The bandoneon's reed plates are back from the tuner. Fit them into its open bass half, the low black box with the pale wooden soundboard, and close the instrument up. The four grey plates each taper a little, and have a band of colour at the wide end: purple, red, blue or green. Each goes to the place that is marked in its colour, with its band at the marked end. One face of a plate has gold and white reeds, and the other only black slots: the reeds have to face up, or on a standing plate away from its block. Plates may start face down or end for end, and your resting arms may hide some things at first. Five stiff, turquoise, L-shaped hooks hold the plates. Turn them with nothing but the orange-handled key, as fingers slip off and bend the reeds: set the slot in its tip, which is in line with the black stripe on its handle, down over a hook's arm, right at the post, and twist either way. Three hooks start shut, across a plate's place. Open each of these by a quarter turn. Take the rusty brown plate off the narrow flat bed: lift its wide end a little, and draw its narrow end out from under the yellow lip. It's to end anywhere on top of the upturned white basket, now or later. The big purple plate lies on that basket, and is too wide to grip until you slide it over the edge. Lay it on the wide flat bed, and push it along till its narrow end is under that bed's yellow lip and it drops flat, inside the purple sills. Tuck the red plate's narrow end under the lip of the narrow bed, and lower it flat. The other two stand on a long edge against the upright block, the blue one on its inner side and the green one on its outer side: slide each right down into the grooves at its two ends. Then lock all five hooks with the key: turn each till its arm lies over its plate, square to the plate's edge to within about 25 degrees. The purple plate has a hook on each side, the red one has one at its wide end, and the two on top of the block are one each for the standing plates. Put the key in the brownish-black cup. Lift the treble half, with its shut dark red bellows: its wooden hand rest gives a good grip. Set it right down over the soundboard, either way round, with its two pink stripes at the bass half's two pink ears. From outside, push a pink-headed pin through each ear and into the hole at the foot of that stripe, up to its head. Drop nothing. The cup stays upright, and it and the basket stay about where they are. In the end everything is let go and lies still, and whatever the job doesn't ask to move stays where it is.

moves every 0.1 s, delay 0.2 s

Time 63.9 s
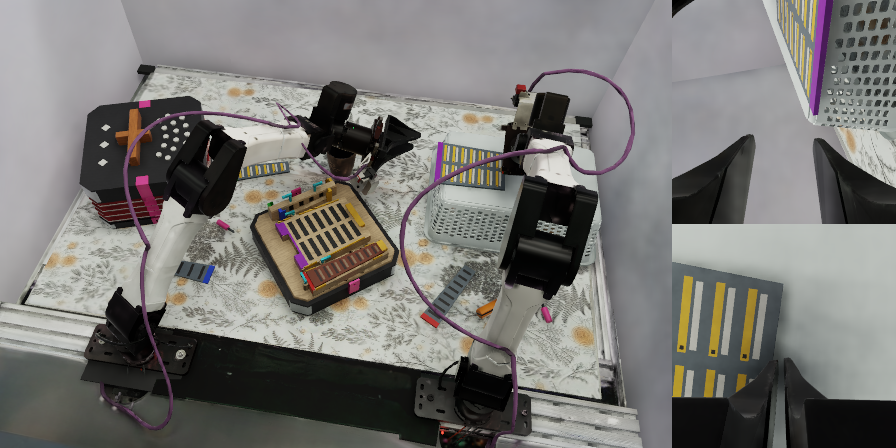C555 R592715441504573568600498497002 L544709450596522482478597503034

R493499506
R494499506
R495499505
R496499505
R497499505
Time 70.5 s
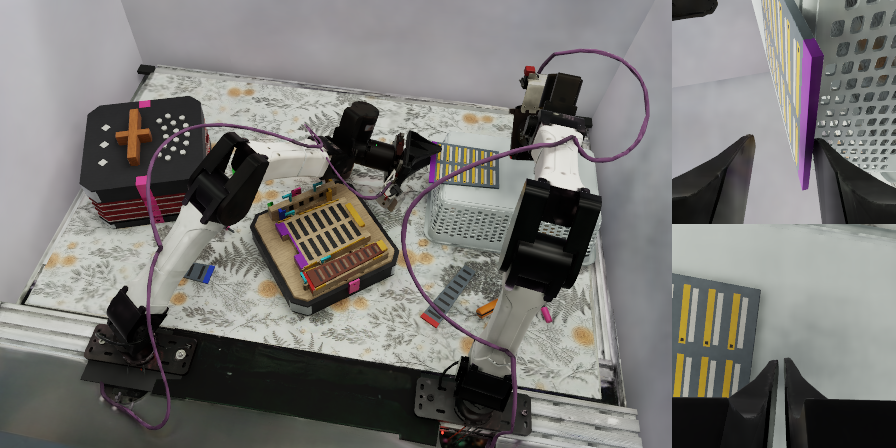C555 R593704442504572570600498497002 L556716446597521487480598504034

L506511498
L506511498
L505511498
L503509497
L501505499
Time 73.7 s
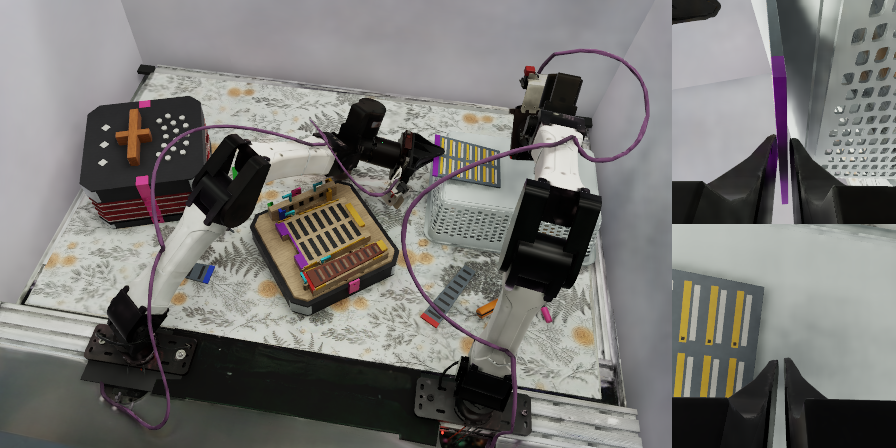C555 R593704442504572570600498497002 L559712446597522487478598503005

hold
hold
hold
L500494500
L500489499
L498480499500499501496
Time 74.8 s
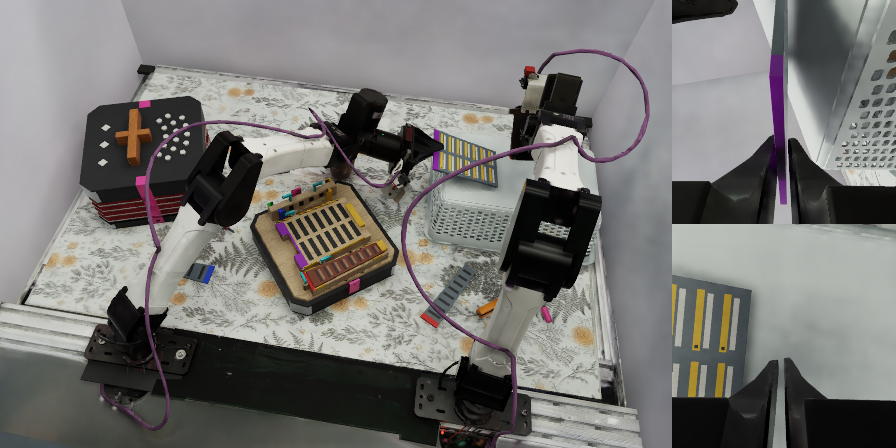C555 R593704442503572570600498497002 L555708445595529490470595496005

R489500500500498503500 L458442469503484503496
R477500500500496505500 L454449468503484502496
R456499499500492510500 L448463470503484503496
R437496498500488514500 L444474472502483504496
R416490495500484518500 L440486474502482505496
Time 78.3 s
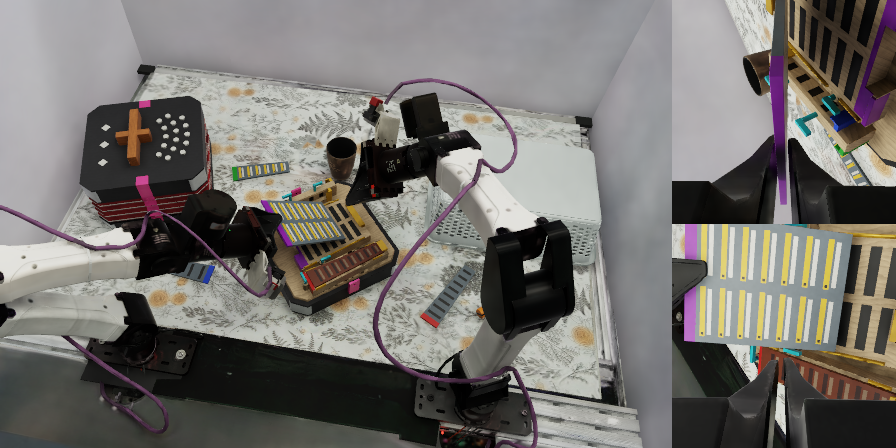C555 R507696405427563527567557547002 L476707399576550543457587476005

hold
L500503499
L500505499
L501509500
L502511501
L504510502
L506506504
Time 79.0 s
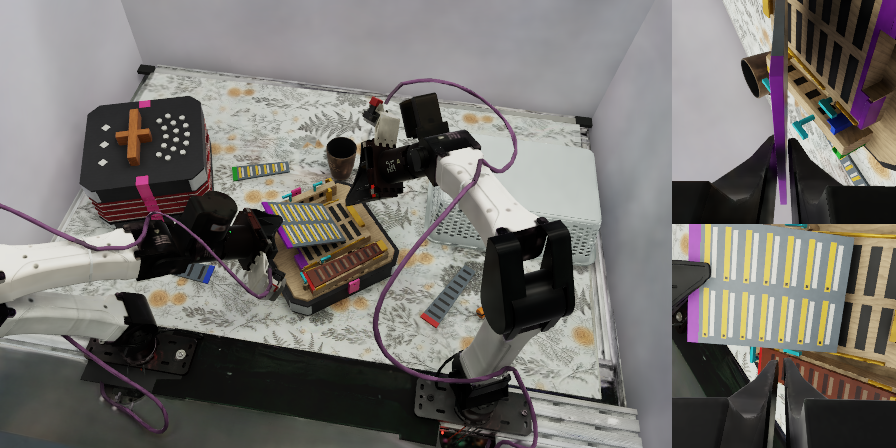C555 R507696405427563527567557547002 L477710399575551542455586475005

L509501505
L510501506
L511500506
L511500506
L509499505500500500507
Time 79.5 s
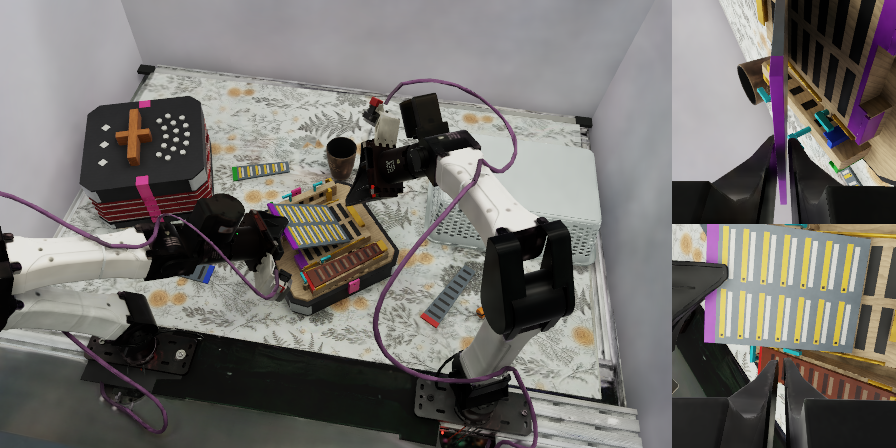C555 R507696405427563527567557547002 L480711401576549543457587476005

L507498504
L504498502499500501514
L503497501499500502506
L503496501499500501518
L503495501499500501509
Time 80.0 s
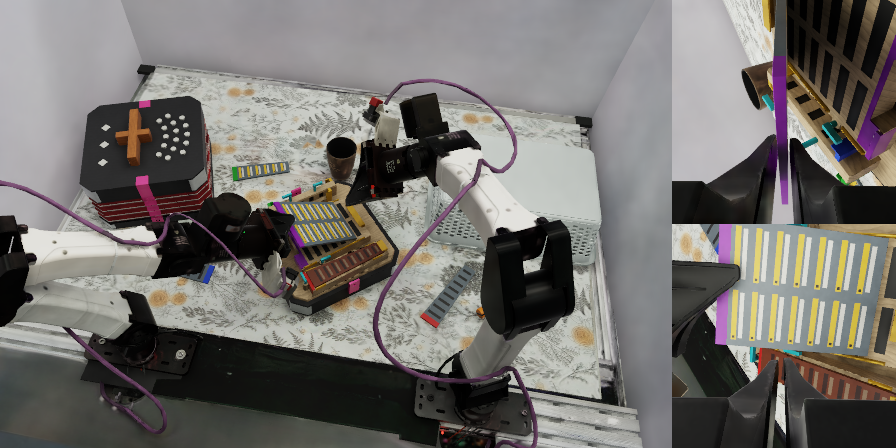C555 R507696405427563527567557547002 L482711402576549543457587477015

L501499500499500501517
L500502500499500502508
L498509499499500502507
L497515498
L495522497
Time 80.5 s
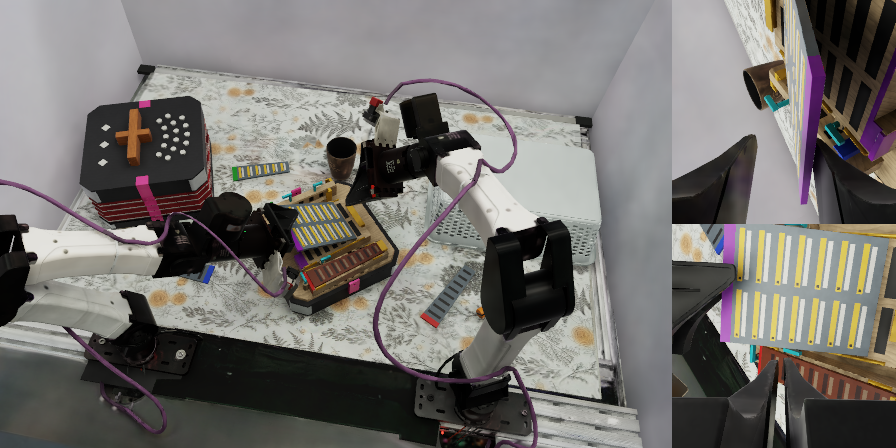C555 R507696405427563527567557547002 L482711402576548543458588477032

L492528496498500503500
L492529495498500504500
L493526496498500503500
L495519497
L495517497
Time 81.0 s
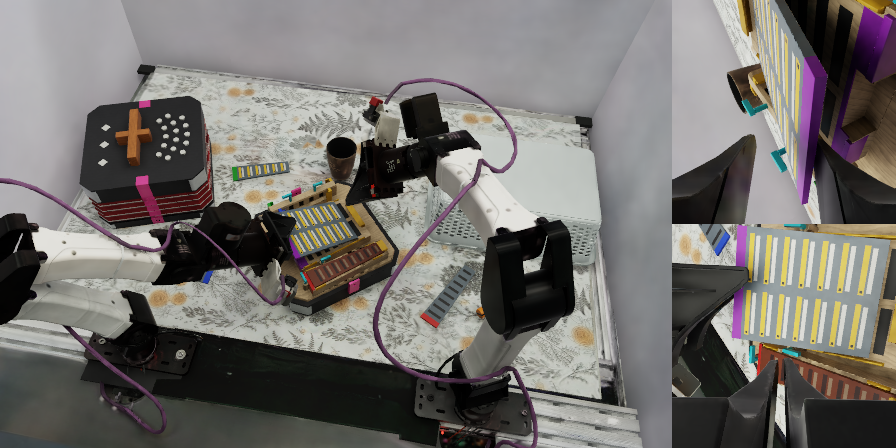C555 R507696405427563528567557548002 L480719401576549543457587476032

L496515498
L496516498
L496515498
L496514498
L497513498
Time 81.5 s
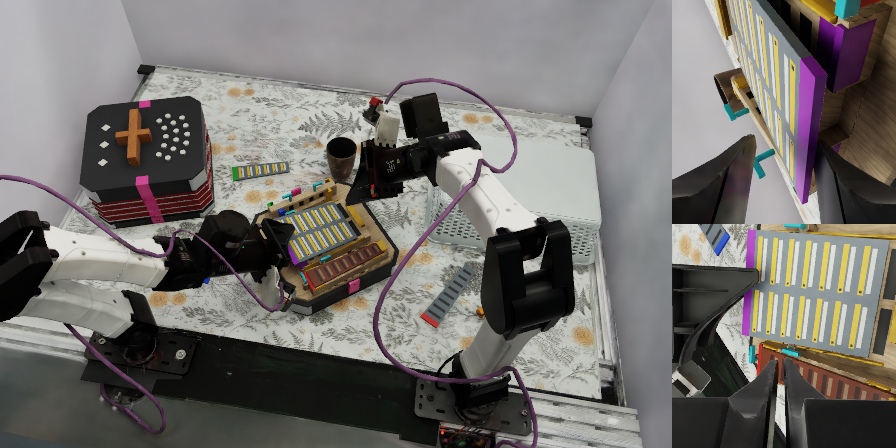C555 R507696405427563528567557548002 L480722400576549543457587476032

L497515498
L497514498
L497513498
L497510498
L497509498
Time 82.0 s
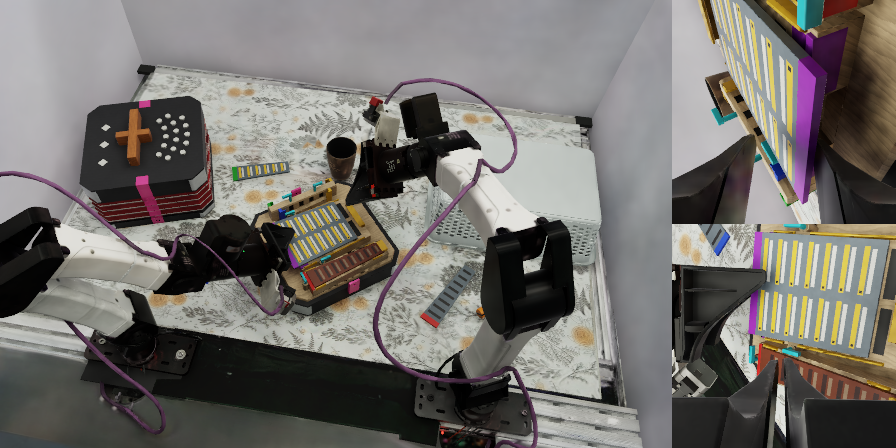C555 R507696405427563528567557548002 L480725400576549543457587476032

L497507498
L497507498498500503500
L497507498498500503500
L497507498498500503500
L497507498498500503500
L497506498
L497506498
L497506499
L498504499
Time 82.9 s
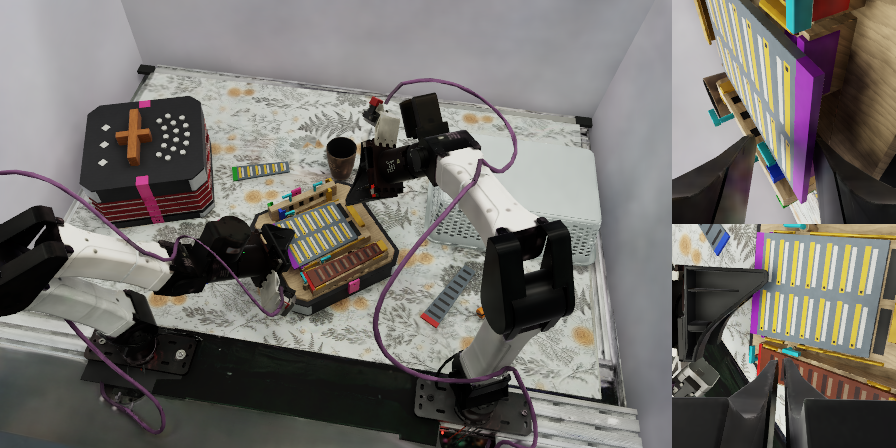C555 R507696405427563528567557548002 L479726400575550543456587476032

L499502499
hold
hold
hold
hold
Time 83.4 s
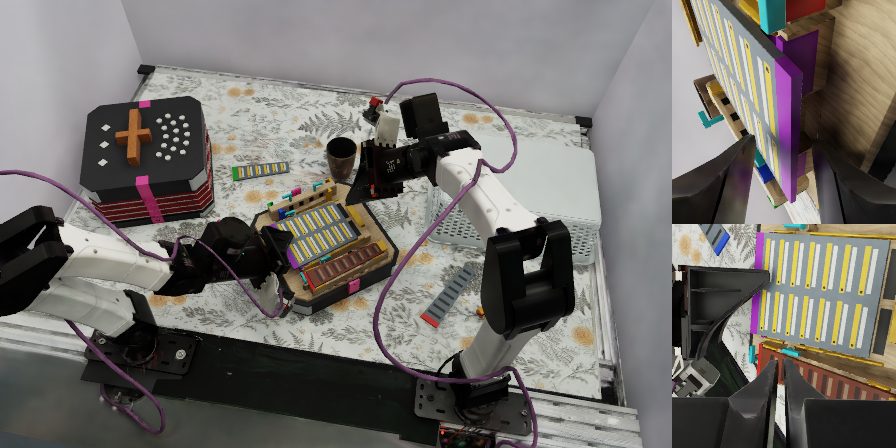C555 R507696405427563528567557548002 L479727400574552542454585475032

hold
L499497499
L497496498
L492492496
L488489494
L484488491
L480491489498500501500
L476501486486493502500
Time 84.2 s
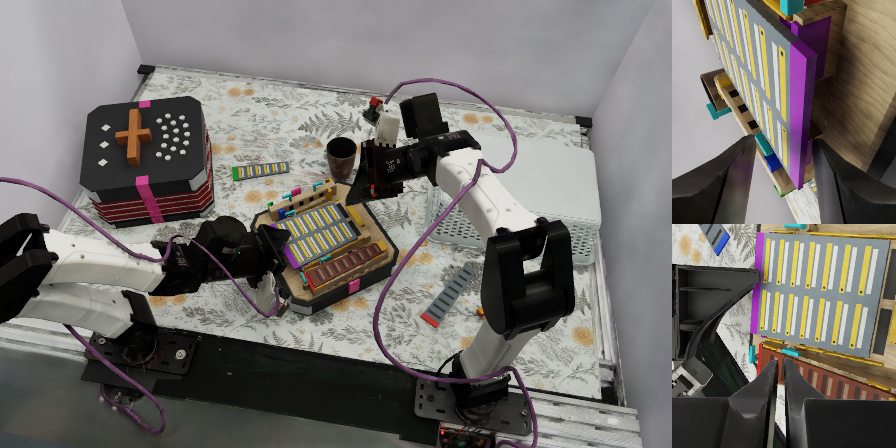C555 R507696405427563528567557548002 L477723399576549543457587476032

L473508484474487502500
L475513483461479500500
L479508483454472496500
L485497484452467492496
L489490484452465490500
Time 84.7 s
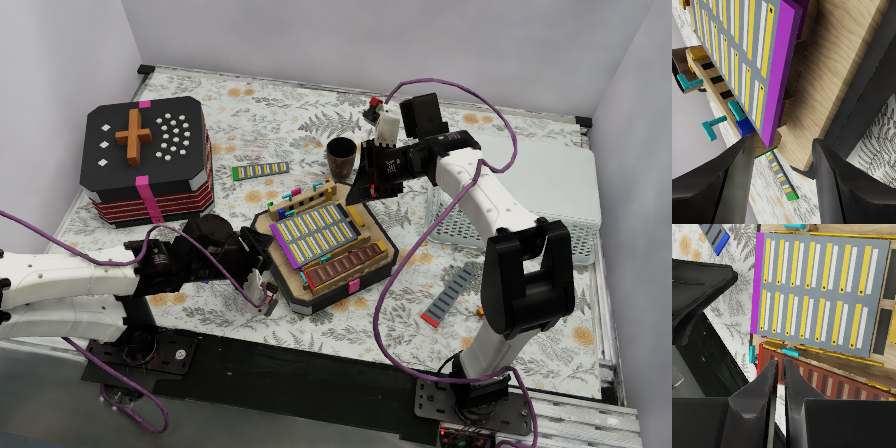C555 R507696405427563528567557548002 L469723393570559540464578449032

L492487486453464489494
L494487487454463489500
L499488489457464488495
L504486492460465488500
L511487500467468487500
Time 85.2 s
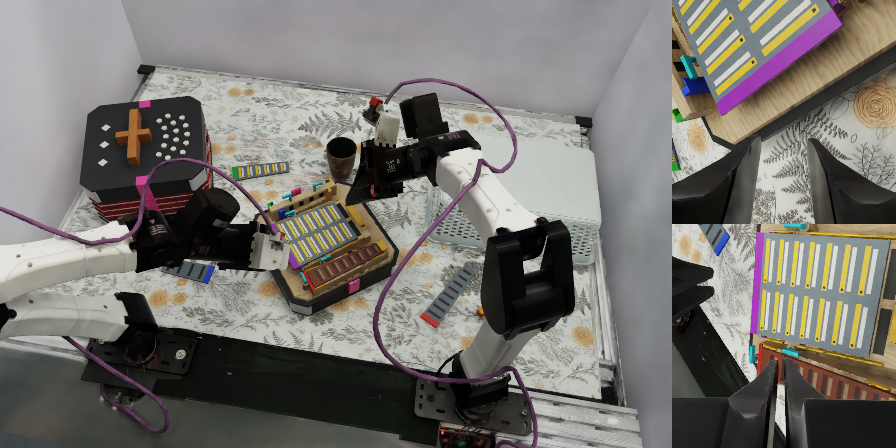C555 R507696405427563528567557548002 L467718389563569535503542409026

L515489507472470487500
L516497513479475488500
L517503518484480490500
L513509517489485492500
L511513516492489495500
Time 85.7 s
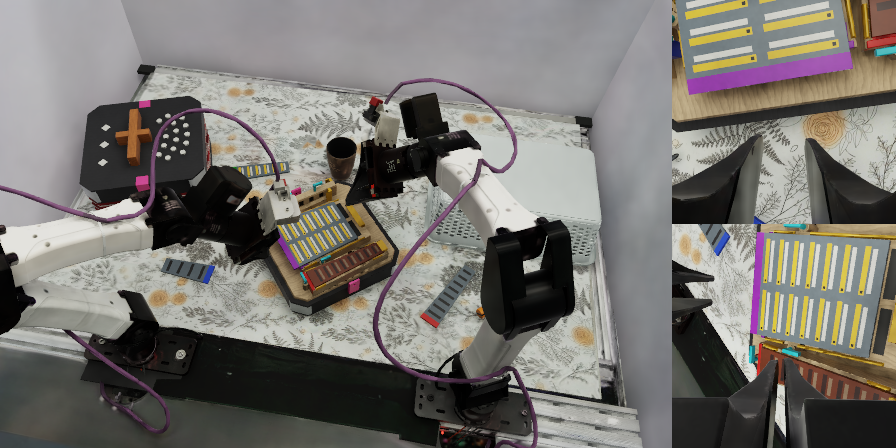C555 R507696405427563528567557548002 L471719391558575533541508409024

L509512512496493495500
L506514508497496496500
L504510505499498497500
L503504504500499497500
L503499504500500497500
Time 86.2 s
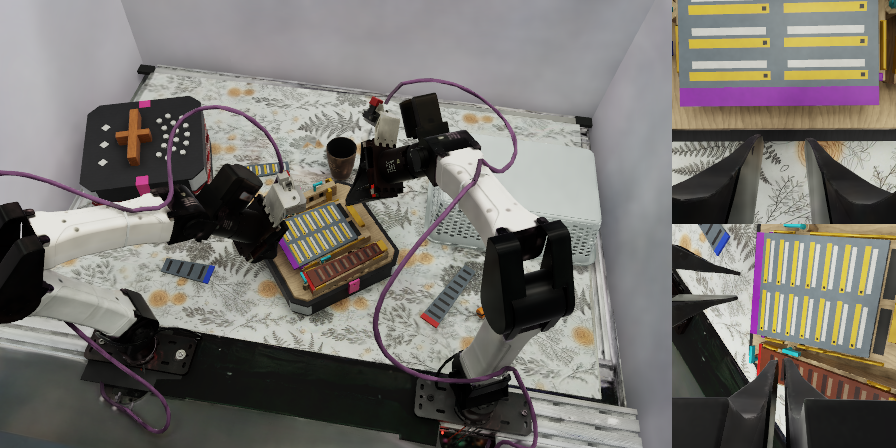C555 R507696405427563528567557548002 L472724393556576533548502412024

L502499504
L501500503
L501500503
L501500502
hold
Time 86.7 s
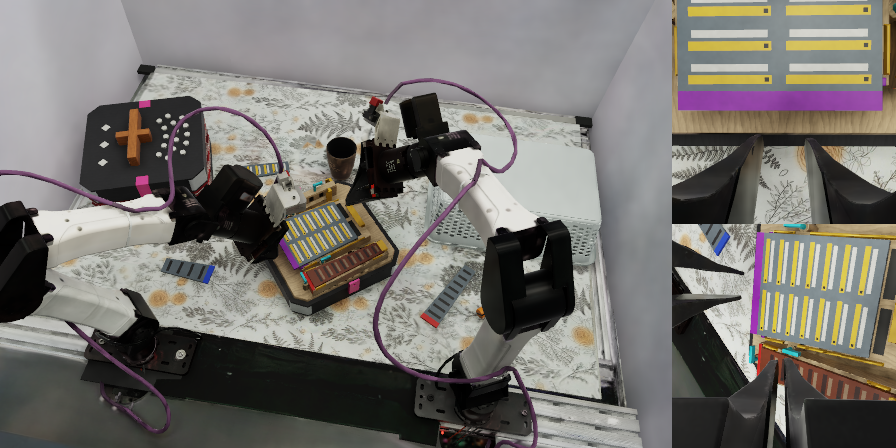C555 R507696405427563528567557548002 L473724394557575533549501413024

hold
hold
hold
hold
L500503501
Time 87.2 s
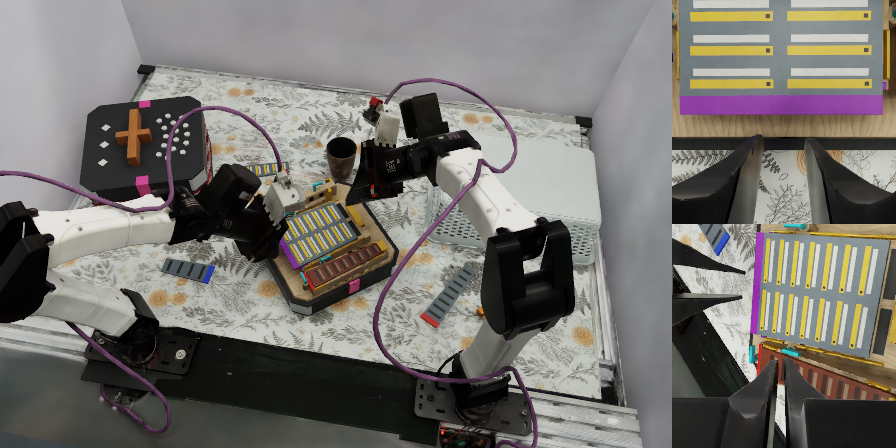C555 R507696405427563528567557548002 L473724394558574533549500413024

L500506502
L500510502
L501512503
L503509502
L505505502
L508501503
L511499504
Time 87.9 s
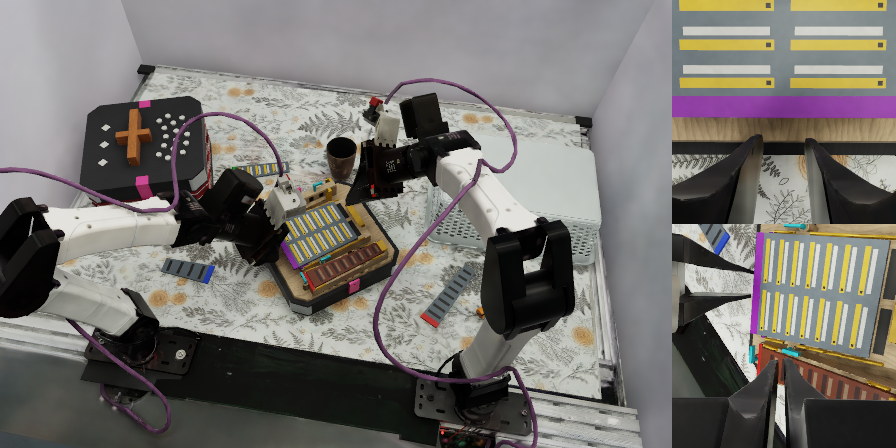C555 R507696405427563528567557548002 L473728394557576532549500413024

L513498505
L514496506
L513492506
L514491506502500498500
L514491506
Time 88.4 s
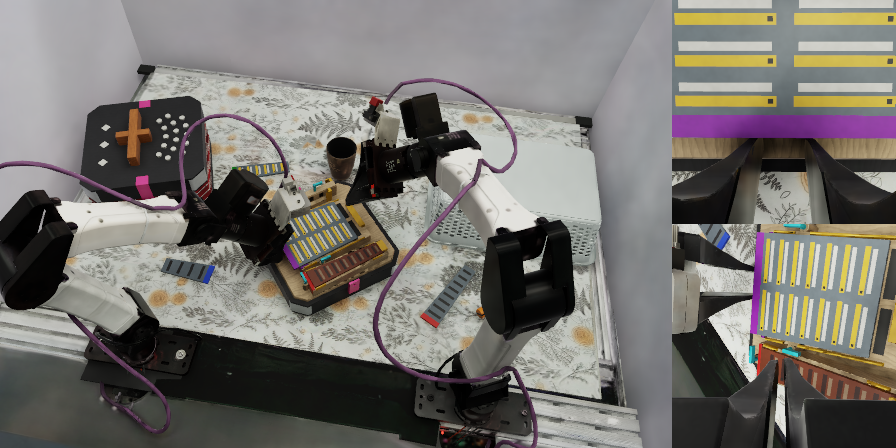C555 R507696405427563528567557548002 L475730396557576532549500413024

L514491505
L515491505502500498500
L515491505503500498500
L515491505502500498500
L514491505502500498500
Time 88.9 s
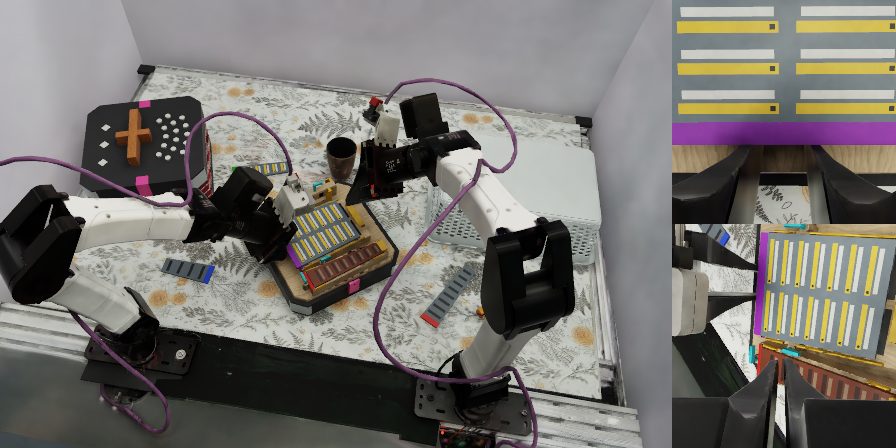C555 R507696405427563528567557548002 L477730397557576532549500413024

L512491505
L510491504
L510491503
L509491503
L509491503
